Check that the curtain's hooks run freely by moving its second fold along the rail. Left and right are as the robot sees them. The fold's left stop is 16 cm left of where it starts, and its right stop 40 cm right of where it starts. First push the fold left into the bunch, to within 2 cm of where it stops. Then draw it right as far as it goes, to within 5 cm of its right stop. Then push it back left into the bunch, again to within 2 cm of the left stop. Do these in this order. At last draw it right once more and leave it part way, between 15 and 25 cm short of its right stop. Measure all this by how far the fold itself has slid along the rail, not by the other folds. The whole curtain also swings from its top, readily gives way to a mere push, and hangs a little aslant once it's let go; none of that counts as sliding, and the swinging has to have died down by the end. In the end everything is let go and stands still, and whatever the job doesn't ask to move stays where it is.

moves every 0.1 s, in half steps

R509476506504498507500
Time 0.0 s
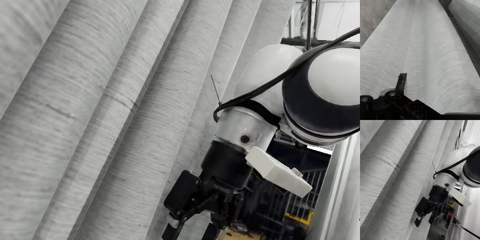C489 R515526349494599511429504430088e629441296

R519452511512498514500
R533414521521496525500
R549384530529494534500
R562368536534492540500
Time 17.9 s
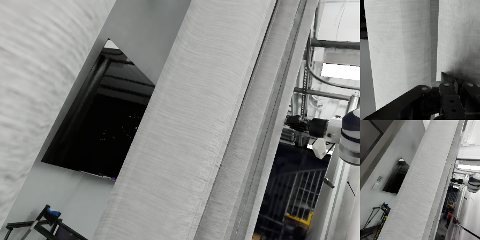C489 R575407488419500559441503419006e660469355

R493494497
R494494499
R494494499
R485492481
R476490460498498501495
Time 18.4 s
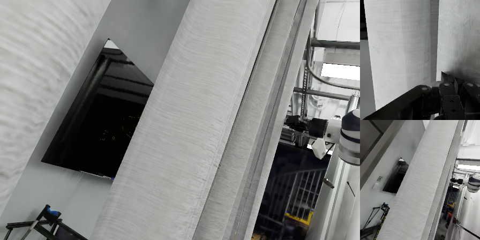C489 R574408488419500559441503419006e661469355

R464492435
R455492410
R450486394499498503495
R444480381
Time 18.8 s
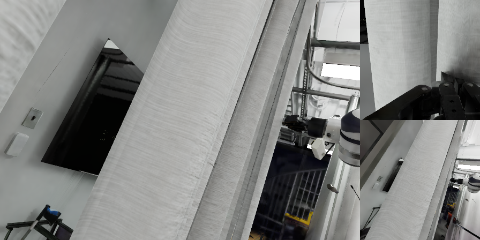C489 R571411481419502559441501419006e663468350

R440476376501498504495
R442474383
R442474383499500506495
R444474381499500506495
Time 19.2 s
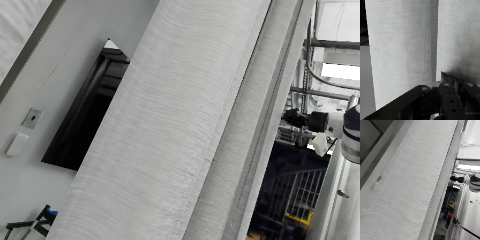C489 R564411467419503559441501419006e666464342

R447472386500498507495
R447474386500498507495
R449478385500498507495
R450478387499498510495
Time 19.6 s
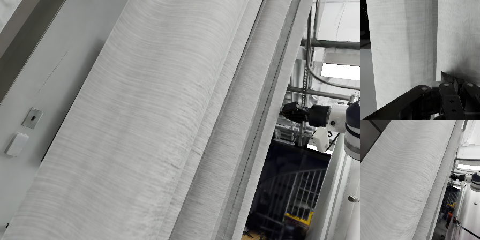C489 R557413455419504559441500419006e667461333

R450478387499498510495
R452478386499498510495
R454476389499498510495
R453474388499498510495
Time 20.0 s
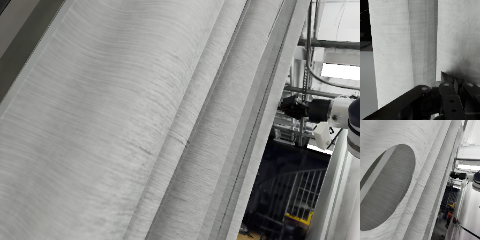C489 R550415442419504559441498419006e668459325

R453474388499498510495
R455472391499500510495
R454472389500500512495
R454470389500500512495
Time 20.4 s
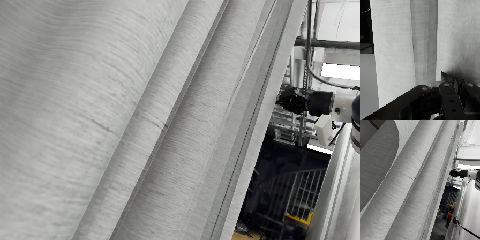C489 R543416429419505559441497419006e666456316

R456470393500498512495
R458466392502498511495
R458464392502498511495
R461462394502498511495
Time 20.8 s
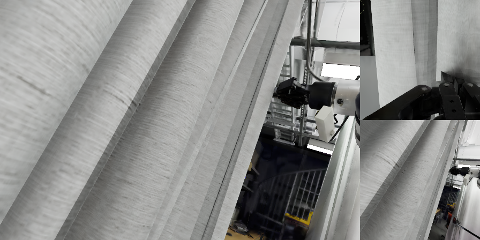C489 R536418416419505559441495419006e664454307

R460458392504498509495
R460454392504498509495
R463452395504498509494
R461448394507500510494
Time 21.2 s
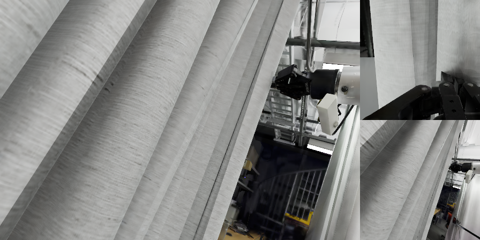C489 R530417403419506558441495419006e661453299

R461444394507500510494
R464444394508500509494
R464442394508498509494
R465440392508498509494
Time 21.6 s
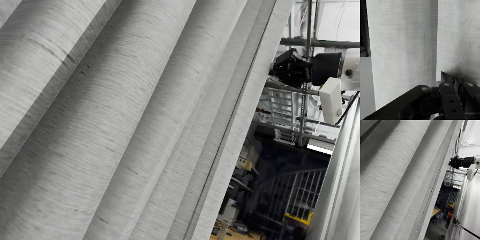C489 R523416391419506559441495420006e657453290

R469440394508498509494
R469440391508498509494
R470440388508498509494
R474440391508498509494
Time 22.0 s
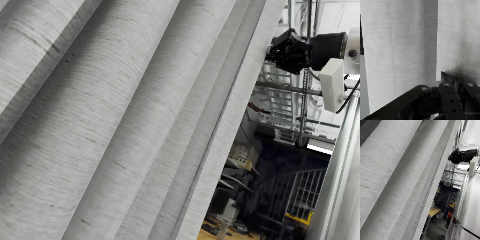C489 R516415380419505559441496419006e654453284

R477440388510498508494
R479440387510500508494
R480440389509500506494
R492440415509500506494
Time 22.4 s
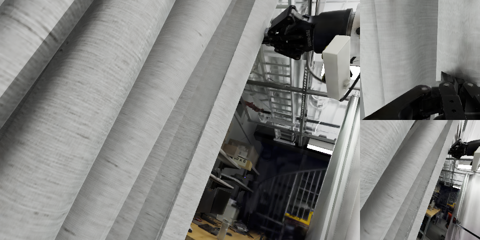C489 R509414366419505558442496419006e650454276

R496440424509500506494
R497440433511500505494
R493440435511500505494
R497440445511500505494
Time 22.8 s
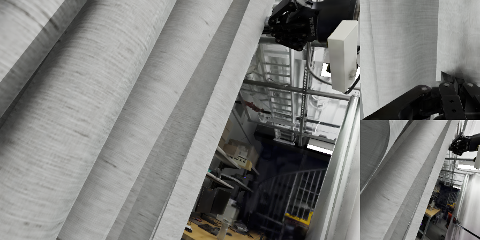C489 R507414359419504558442496419006e649456272

R500448452511500505494
R504456459511500505495
R506462462511500505494
R506466462509500503495
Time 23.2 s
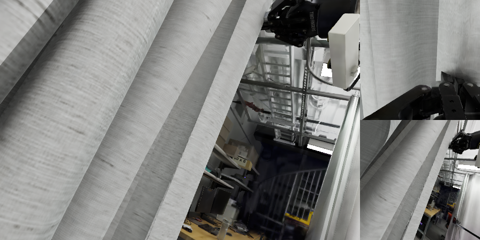C489 R506414357419504558441496419006e648456271

R506472462509500503494
R506476462509500503494
R507480464509500503494
R510480467509500503494
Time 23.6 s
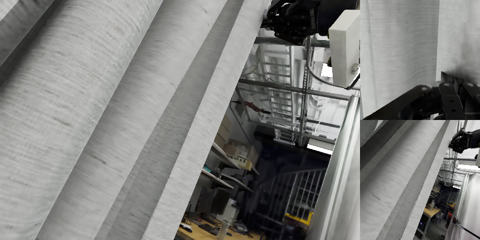C489 R505415355419504558441495419006e648457270

R510480472509500503494
R511478476509500503494
R512478478509500503494
R511478481509500503494
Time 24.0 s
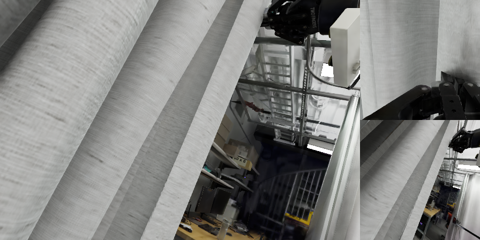C489 R505415354419504558442495419006e648457269

R511478481509500503494
R511478481509500503494
R510478482511498502494
R507478488508498502494
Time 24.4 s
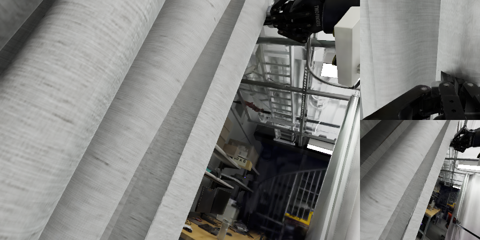C489 R506415352419502559441497419006e648459267

R504478492507498503494
R501480497
R499482498
R498484501
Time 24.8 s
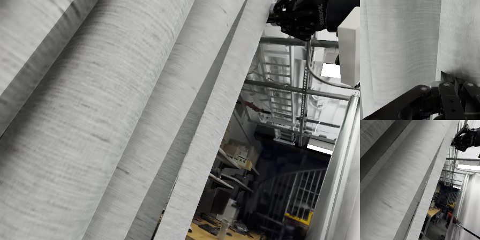C489 R506413351419501559441499419006e648459266

R498486501
R498490504
R496490501
R494490499
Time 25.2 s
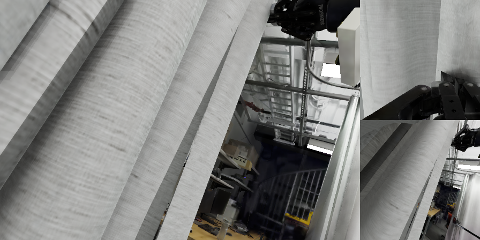C489 R506413352419500559441499419006e648459266

R494490499
R494490499
R496490498
R496490498
R496490498
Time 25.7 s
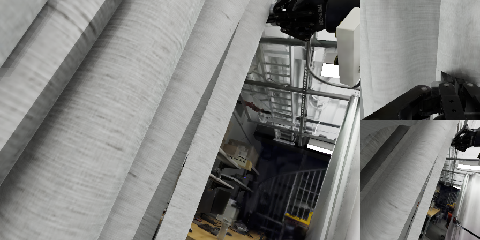C489 R506413352419500559441499419006e648459267

R498490497
R498490497
R499490496
R499490496
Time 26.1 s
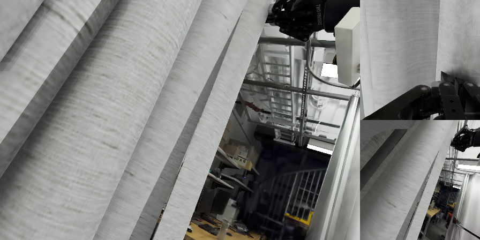C489 R506413352419501558442498419006e648459267

R501490494
R501490494
R501490494
R512488514504500499494
R521484532506500498494
R533478557509500496494
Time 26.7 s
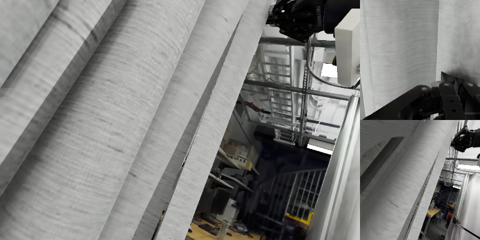C489 R506413353419501558442497419006e648458268

R543474577513500494494
R547472586516500495494
R548468591516500495494
R544468589516500495494
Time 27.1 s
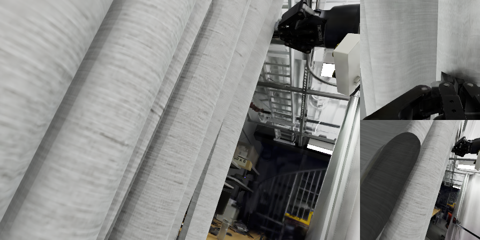C489 R514409367419500559441503419006e652455276

R537472579514500496494
R531472573514498496494
R529474570514496496494
R524476563513496494494
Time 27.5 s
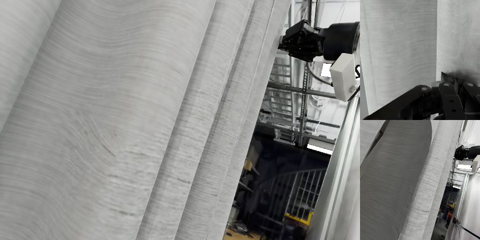C489 R521404381420499560441510420006e655453285

R524478563511496495494
R526478565509496496494
R523482561508496495494
R526488565505496497494
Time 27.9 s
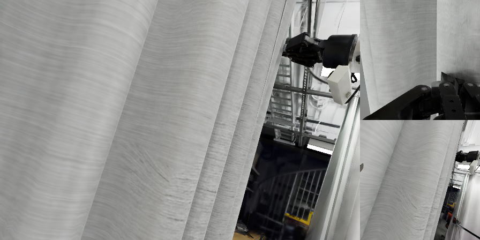C489 R528399393420496559441515421006e658452294

R527496566
R526504565
R526516569493496497494
R527528573491496497493
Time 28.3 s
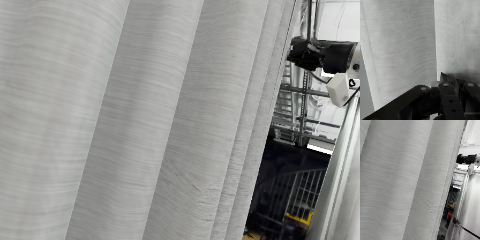C489 R534393404420492559441516421007e660452303

R526540576487496494493
R526552583486496493493
R529566591483498492492
R529578596480498492492
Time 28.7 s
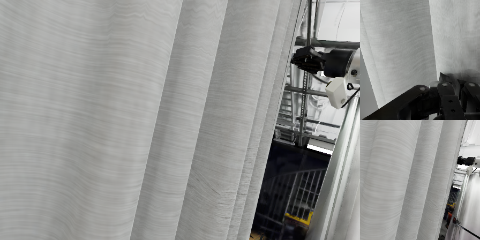C489 R540387414419488558441516421009e662453312

R531596602476498489492
R532612608473498489491
R518622586474498486491
R505630562475498483491
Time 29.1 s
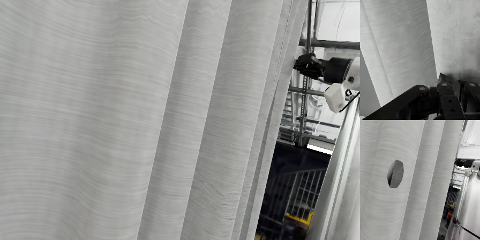C489 R546384425420485559439513421009e662453319

R503638560474496481491
R497636547475496480491
R506642563474494481491
R500638550476494482491
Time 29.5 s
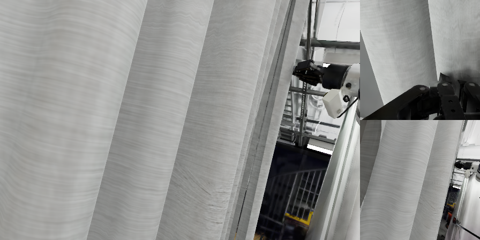C489 R548386429421486560439510422009e663454321

R505642566475492483491
R498640552476492482492
R501642559476492482492
R495638544476492482492
